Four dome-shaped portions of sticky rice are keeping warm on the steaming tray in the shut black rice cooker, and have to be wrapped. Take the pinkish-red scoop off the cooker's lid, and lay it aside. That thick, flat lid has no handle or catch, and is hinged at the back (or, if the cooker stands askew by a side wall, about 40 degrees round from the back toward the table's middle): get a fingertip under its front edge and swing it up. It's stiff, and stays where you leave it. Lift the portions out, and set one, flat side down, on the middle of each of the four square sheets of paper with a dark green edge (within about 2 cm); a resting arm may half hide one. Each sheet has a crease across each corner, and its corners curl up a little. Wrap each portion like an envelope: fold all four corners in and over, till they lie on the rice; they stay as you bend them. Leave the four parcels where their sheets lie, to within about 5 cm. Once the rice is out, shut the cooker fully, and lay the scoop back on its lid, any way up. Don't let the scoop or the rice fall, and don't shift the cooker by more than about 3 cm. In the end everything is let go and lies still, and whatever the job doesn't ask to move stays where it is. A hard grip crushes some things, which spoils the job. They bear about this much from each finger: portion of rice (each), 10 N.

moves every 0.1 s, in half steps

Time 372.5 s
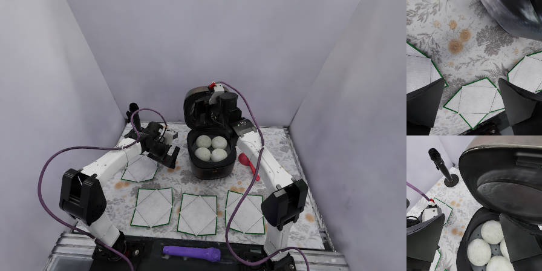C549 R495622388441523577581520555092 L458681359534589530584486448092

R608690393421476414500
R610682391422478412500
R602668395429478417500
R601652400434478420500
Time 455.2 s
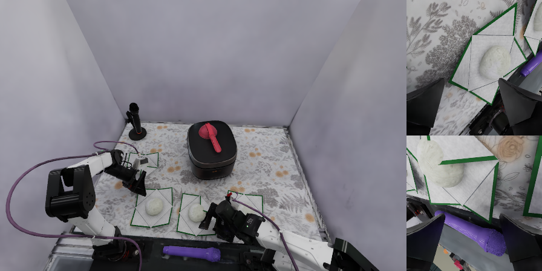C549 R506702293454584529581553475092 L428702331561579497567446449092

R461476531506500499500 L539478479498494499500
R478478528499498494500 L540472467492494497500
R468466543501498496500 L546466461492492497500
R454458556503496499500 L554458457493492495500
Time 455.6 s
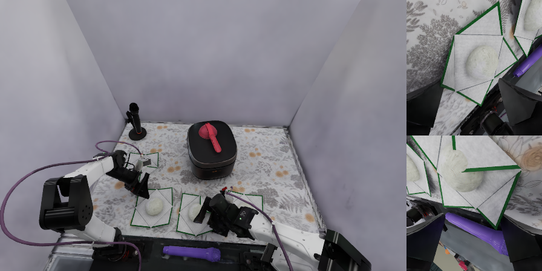C549 R501697298454584530581553475092 L434698326560580498568447449092

R435468569508496506500 L564472464501492496500
R424480579512496511500 L567490473506492495500
R440506563510496510500 L554516479503494495500
R453520547509496508500 L540530491502494497500
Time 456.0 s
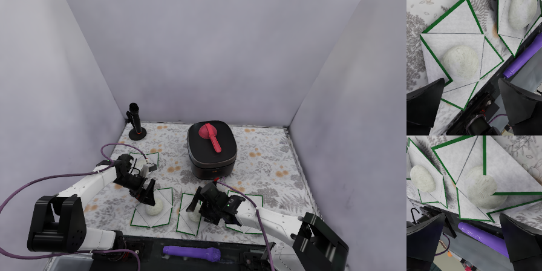C549 R493697308454583531580554475092 L443696318561579498567447447092

R478530521505496503500 L524536497497494498500
R496540502501496498500 L514538497494494498500
R501532498 L509526504496496499500
R503532495 L507516507
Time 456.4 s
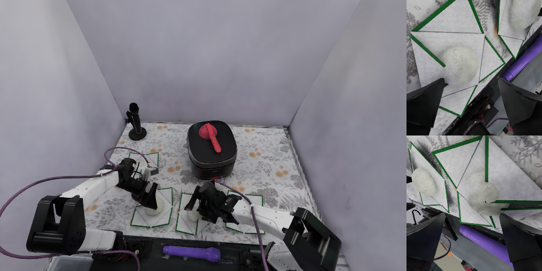C549 R491698309452582531579556475092 L444700316561579497567446449092

R520492478496494492500 L493468503491494499500
R536450459491492489500 L479422495484492501500
R578440440485488490500 L453420465469466506500
R608430432485484497500 L432434441459440513500
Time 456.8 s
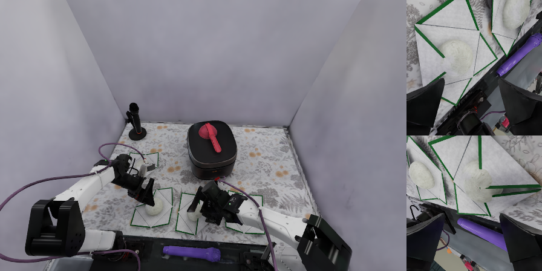C549 R494694306454584528581553475092 L442692316561579497569445454092

R640460432484482501500 L424474406449424514500
R658500422480478501500 L425502390441420515500
R664532411477474498500 L436516400445428513500
R657534404476470500500 L443518414452436510500
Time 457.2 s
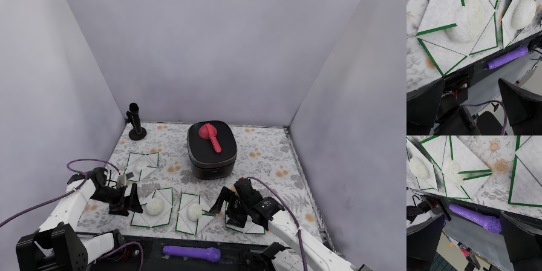C549 R521687301450583526578555472092 L429689302557582506582443501092

R645518413479468505500 L456522440467454509500
R638506423484468509500 L464526458475468507500
R636504431486468510500 L479530481483486503500
R633498439492468512500 L490532498490496500500
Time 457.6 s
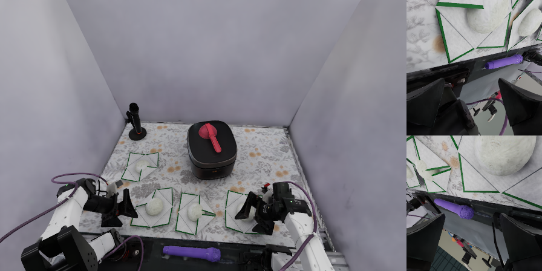C549 R544689296451585521578553466092 L426691296555583509581445521092

R619498451494468508500 L493526503493500500500
R609502459497470505500 L491520506
R578508471502474501500 L490514508
R557514481502480497500 L491510506
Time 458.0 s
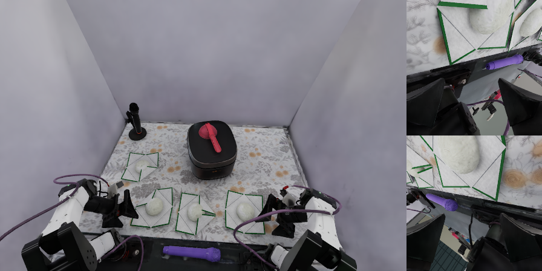C549 R565690293449584517577553466092 L426693296555583508580444522092

R519520486502486501500 L491510506
R495522489499494504500 L492510504
R487518491498496506500 L492508504
R485514490497498508500 L493506503
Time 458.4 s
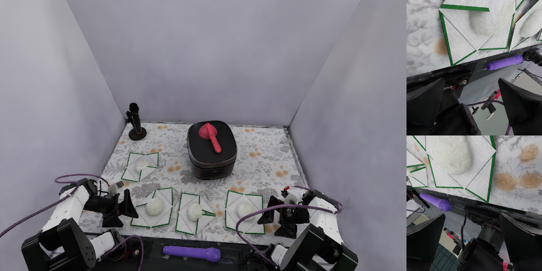C549 R567693293450585517579553468092 L425694297556583507580444522092

R485508490497498508500 L494504501
R487506491497498508500
R485504490497498508500
R485504490495498507500
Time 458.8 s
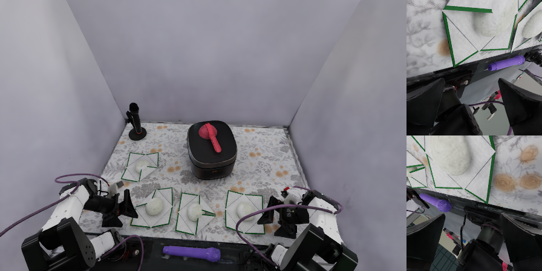C549 R567693293450585517579553468092 L425695297555584506581446522092

R487504491497498508500
R489500495498498506500
R491500496
R494498498
